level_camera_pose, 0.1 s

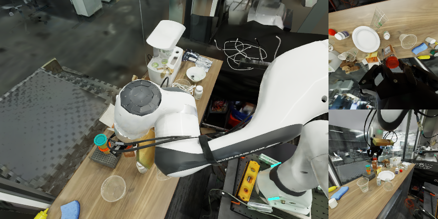R -130 558 251, -26 95 18, -54 1 -84, 44. Camera 835, 0 82 57, 100 0 0
R467640313474595518446501416044

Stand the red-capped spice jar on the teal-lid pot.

R455636317473595512459500409005
